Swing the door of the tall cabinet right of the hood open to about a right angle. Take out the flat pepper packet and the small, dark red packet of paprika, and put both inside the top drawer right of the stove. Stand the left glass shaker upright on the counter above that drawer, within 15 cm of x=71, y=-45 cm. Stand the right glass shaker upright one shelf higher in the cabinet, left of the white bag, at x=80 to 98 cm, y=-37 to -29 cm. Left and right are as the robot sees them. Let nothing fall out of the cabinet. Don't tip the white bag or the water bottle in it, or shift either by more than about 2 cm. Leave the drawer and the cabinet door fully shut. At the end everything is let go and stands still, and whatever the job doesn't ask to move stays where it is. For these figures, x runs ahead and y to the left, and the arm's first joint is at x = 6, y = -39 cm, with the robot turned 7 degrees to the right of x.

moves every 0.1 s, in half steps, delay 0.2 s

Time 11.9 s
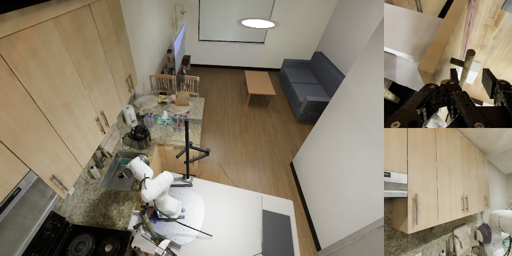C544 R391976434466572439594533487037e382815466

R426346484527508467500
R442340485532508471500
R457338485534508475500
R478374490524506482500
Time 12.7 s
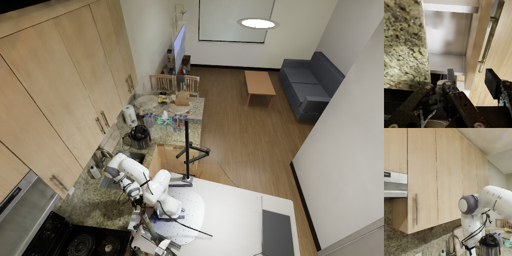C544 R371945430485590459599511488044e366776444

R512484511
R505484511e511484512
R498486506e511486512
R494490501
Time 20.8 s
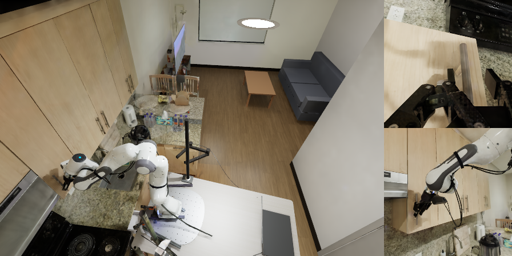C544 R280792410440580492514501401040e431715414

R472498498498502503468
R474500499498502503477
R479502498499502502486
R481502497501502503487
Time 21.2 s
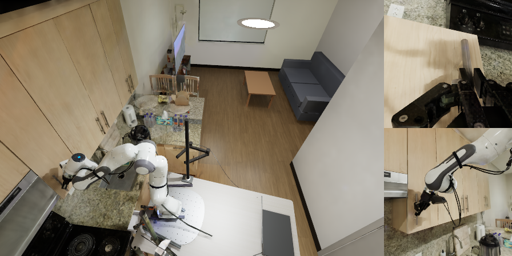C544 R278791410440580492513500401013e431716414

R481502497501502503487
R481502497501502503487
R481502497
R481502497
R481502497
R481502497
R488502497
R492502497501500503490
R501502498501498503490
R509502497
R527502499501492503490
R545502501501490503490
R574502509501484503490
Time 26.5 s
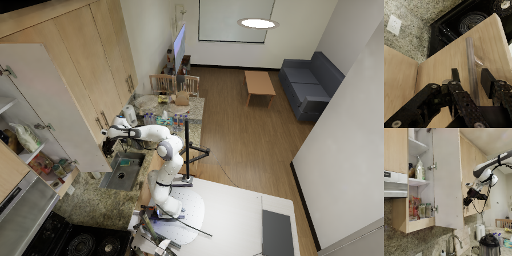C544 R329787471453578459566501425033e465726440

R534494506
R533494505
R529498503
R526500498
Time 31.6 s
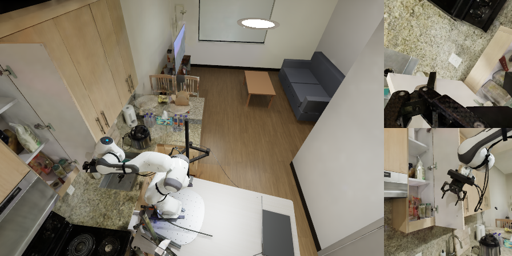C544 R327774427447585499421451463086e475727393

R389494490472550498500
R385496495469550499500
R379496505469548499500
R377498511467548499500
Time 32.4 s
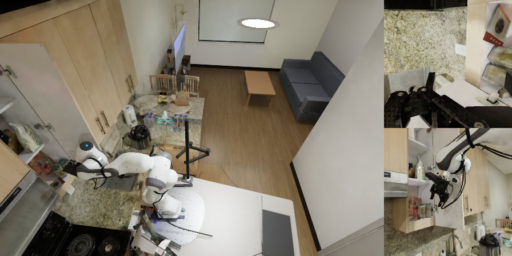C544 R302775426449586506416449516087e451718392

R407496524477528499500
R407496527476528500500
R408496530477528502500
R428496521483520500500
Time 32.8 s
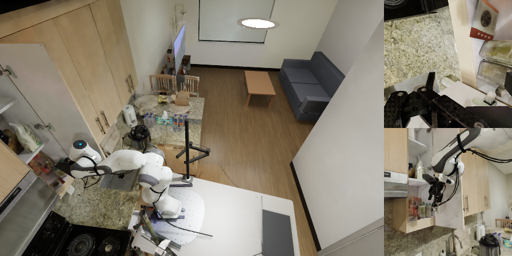C544 R293776429450586506419451534087e441717396

R434496519486516500500
R441494516486514500500
R445494514487514501500
R448494513487512501500
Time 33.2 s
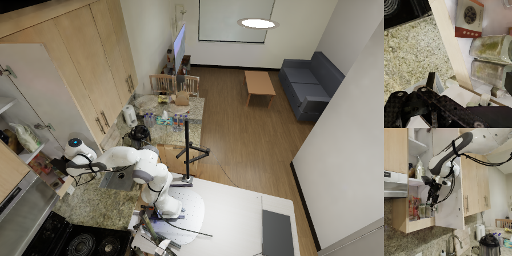C544 R284776432450587505424454547087e432716402

R453496512487512501500
R456494511489510502500
R459494511490508501500
R460494509492508502500
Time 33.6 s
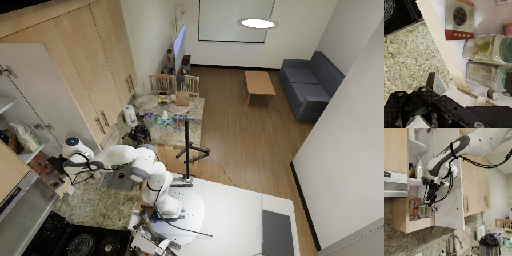C544 R280777434450587504427456552087e429716404

R462496510492508502500
R468496508493506500500
R472496505493504500500
R478494504
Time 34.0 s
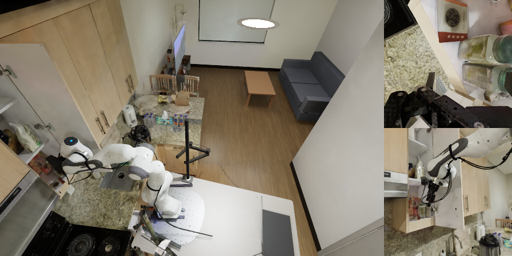C544 R277777435450587504430457557087e426716406

R481494504
R482494502
R484494502
R486496500
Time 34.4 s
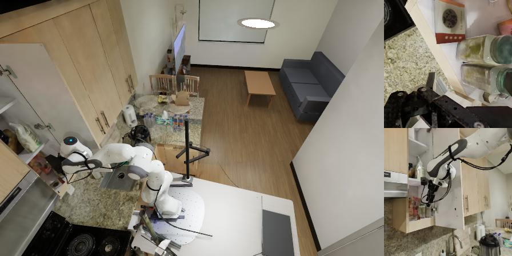C544 R276777435450587504430457558087e425716407

R490498501
hold
hold
R506500499
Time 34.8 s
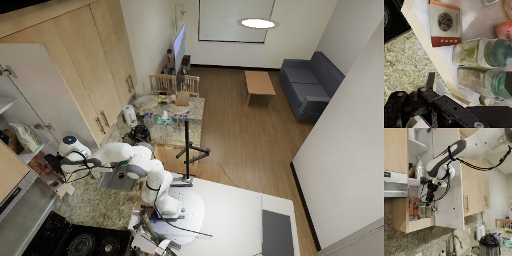C544 R273776436450586503431458559087e423717409

R506500499
R506500499
R506500499
R504500501
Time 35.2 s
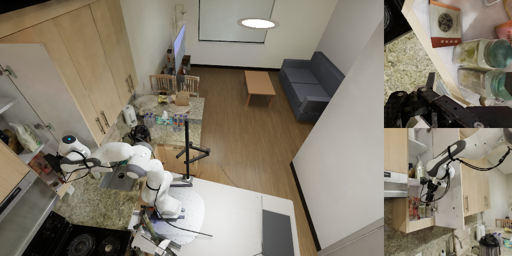C544 R273776436450587502430459559087e422717409

R504500501
R504500501
R504500501
R478502507
R451504513
R430510515499502502500
R415518515
R419532513
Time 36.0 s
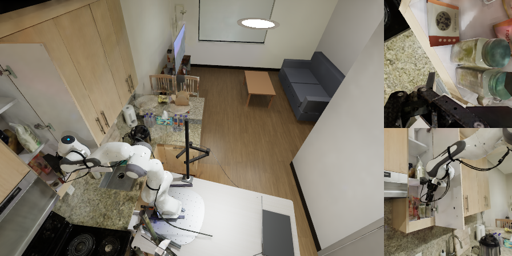C544 R272776437451587504431458558087e421717410

R428540507
R437542501
R443540495
R452538492
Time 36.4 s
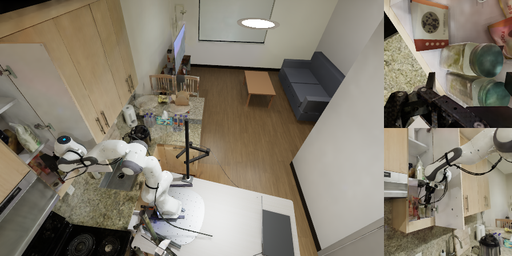C544 R263781440451587504431459559087e413719416

R461546490
R469546489
R477546487
R485544483495498497488
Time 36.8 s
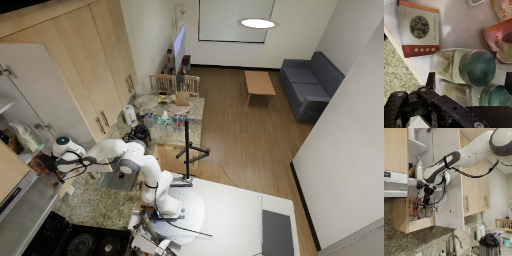C544 R259781441449586505432456559087e410720419

R492542480495498497488
R498542474496498495475
R506550470494498494484
R510548468494498494467
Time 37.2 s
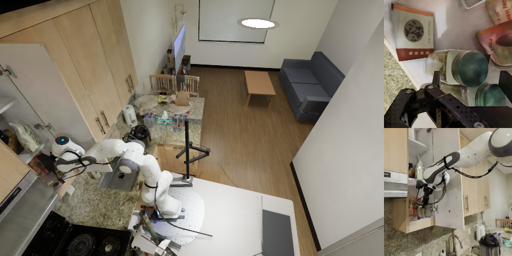C544 R258780441448585505433455559075e409721419

R518554466494500491476
R521558468494500491463
R525562473495500489472
R527564477495500489461
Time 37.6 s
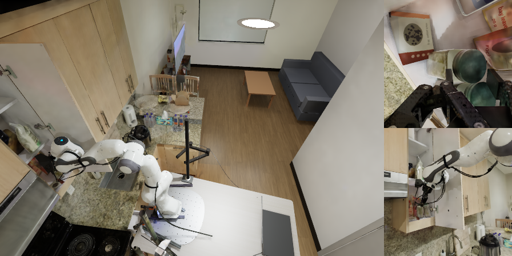C544 R257777438446584505433454559043e410720418

R527566477493500488466
R527564477493500488466
R527562477493500488467
R529548474493500488490
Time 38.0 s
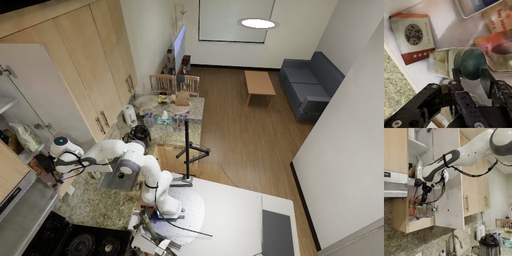C544 R257776437446584505434454559032e410720418

R532536471493500488490
R546528464493500488490
R558522457495498489473
R578524449494498491481
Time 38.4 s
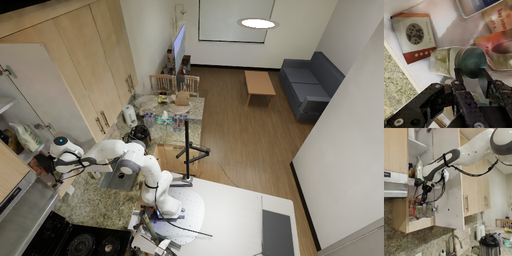C544 R258775437446584505433454559023e411720417

R596522444496498492487
R605520440499496494500
R607510442503492495500
R602504448505492496500
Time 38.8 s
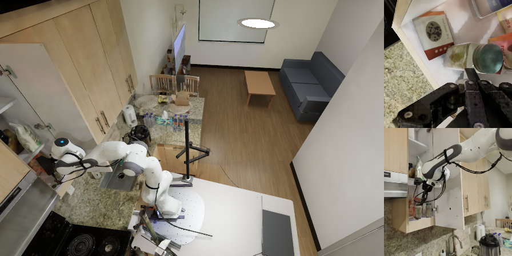C544 R266776431450587503432459560000e417718412

R578504466504494498500
R568504474503494499500
R559508477500494500500
R553510478500492500500
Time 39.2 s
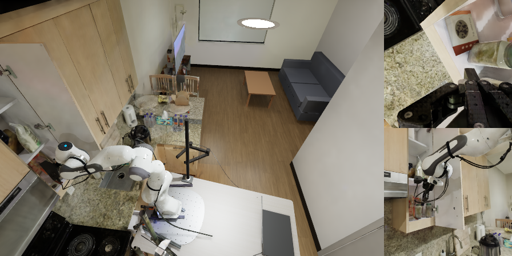C544 R277776423452588504429459558000e427716405

R548508479500492500500
R544506481500494500500
R538504482500494500500
R534504485497494501500
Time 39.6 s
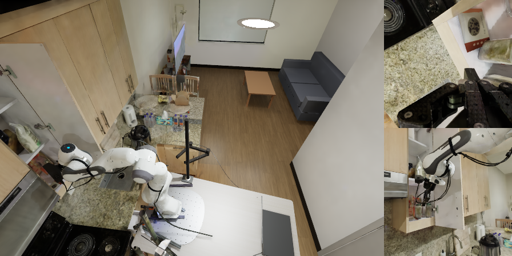C544 R283777420453588504428459556000e432716401

R532504485497494501500
R529504486497494501500
R528504487499494502500
R522504488499494502500
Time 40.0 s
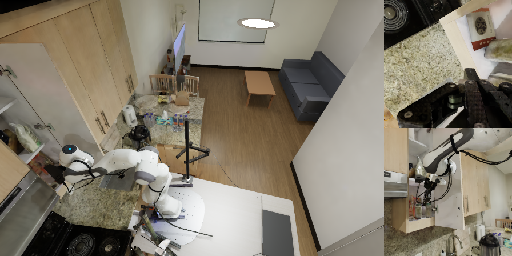C544 R286777418454589504427459555000e435716399

R517504492497494501500
R513504494496496502500
R512504496496496502500
R509504497496496502500
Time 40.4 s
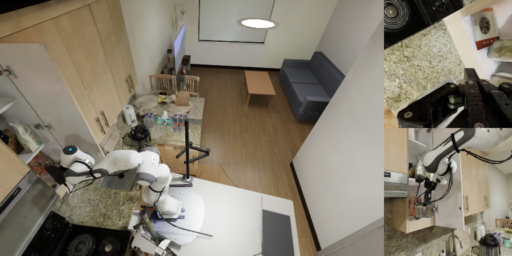C544 R288777417454589505427459555000e437716398

R511502495496494502500
R508500496
R504500498
hold
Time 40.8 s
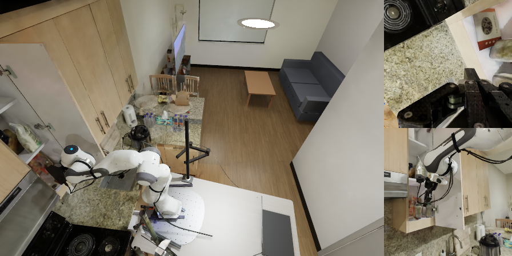C544 R289778417454589503426460554000e438716398

hold
hold
R496500502
R496500502
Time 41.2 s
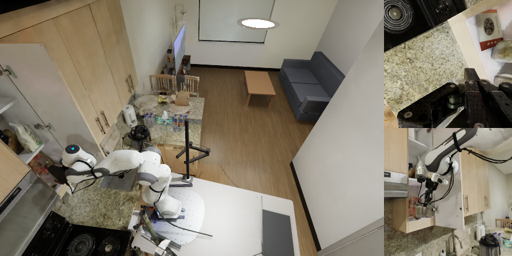C544 R290778417454589502426460554000e439716398

R496500502
hold
hold
hold
R497500505514492497514
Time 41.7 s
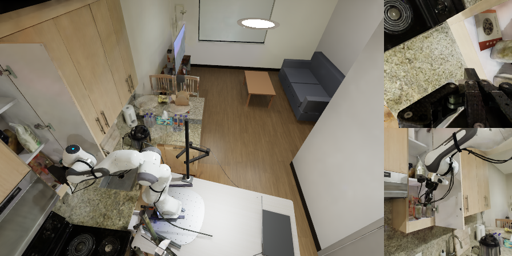C544 R290778417453588502426460554000e439716398

R496500514526484493507
R492500519537476491511
R489498519543472490500
R486498522545472487513
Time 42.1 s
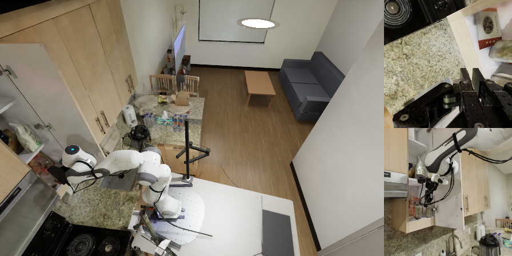C544 R290778418454589506423457547010e439716398

R480496525547472488508
R477494528546472485513
R474494531546470485507
R470494533544472484512
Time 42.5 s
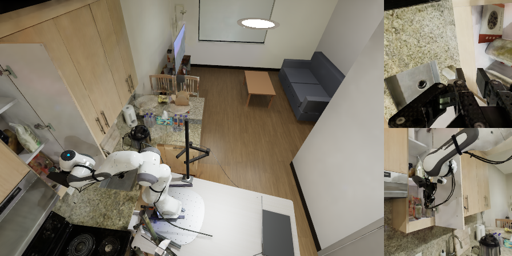C544 R290778420456588519416452525023e438716398

R469492535546472482507
R468492534546472482513
R468492534546472482507
R467490535546474482513
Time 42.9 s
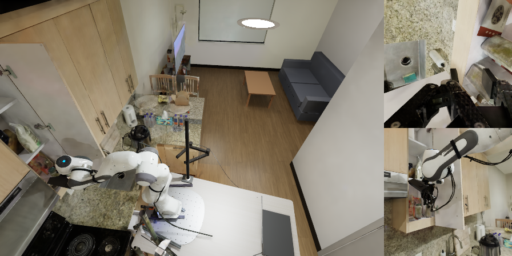C544 R288778424457584532411454501037e435716398

R467488535546474482507
R462488535547474481509
R461494526547474481500
R457502521545474480500
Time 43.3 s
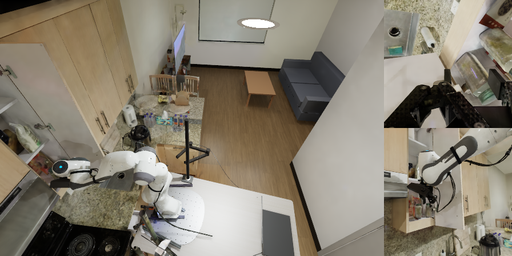C544 R284776430456577546410463476052e432716399

R453504516545472480500
R450496517543474483500
R452488518539476485500
R459486518532482488500
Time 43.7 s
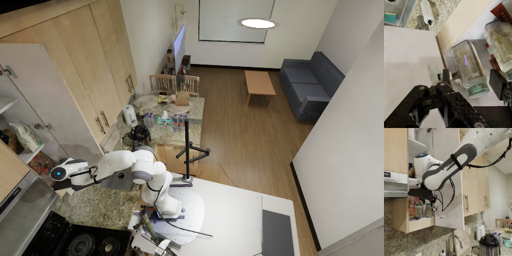C544 R281777433455570556412477458055e428716401

R462482520527486489500
R467480524524490492500
R467480524524492492500
R469482525522492493500
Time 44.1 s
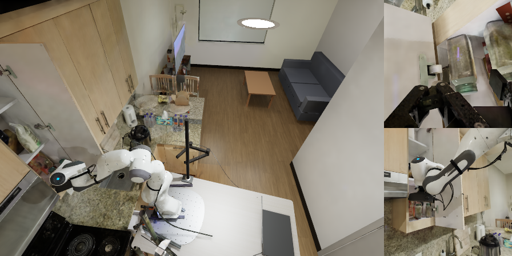C544 R277777434453564561416489447055e425717403

R468482522522492493500
R472482520518494495500
R477482516512498496500
R481484514508500498500
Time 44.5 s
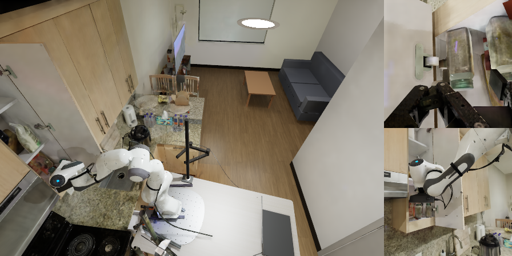C544 R275776436451560564419496442055e423717404

R484482513507502497500
R484482513506502499500
R485484512506502499500
R486488510
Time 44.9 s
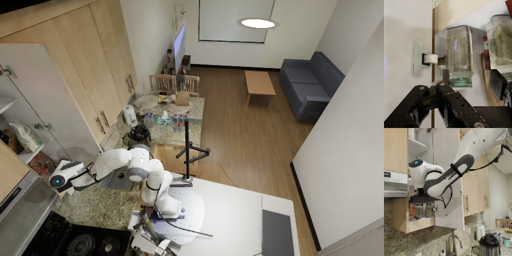C544 R274776436451559565420498441055e422717405

R488494507
R493498503
hold
hold
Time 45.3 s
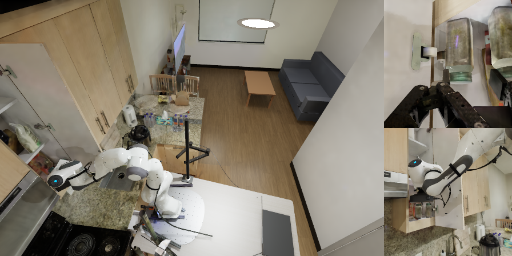C544 R272774438452558566419500441055e420717406

R504500498
R504498498
R504498501
R504498501
R504498501
R504498501
R504498501
R504498501
R490502522
R477506542
R463510559
R450516568
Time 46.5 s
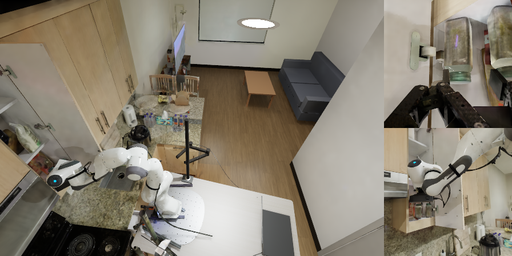C544 R272774439452557566419500441055e419717407

R447518558
R447518546
R451516534496496502500
R452514528496496502500
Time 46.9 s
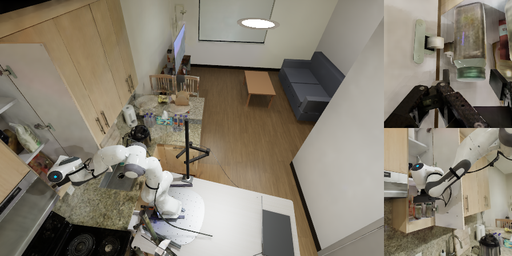C544 R268775448454557568418502443055e416718411

R462512518496496502500
R470510509496496502500
R476508503496496502500
R481506499
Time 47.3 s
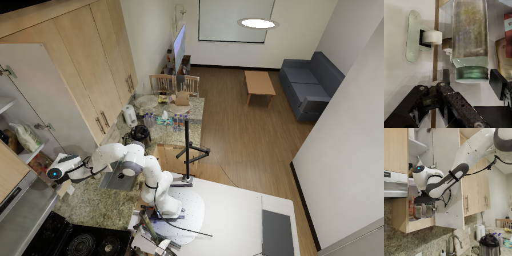C544 R265776453454557568418501443055e412719414

R482506498497496501460
R484506499497496501460
R484506499497496501460
R487506498497496501460
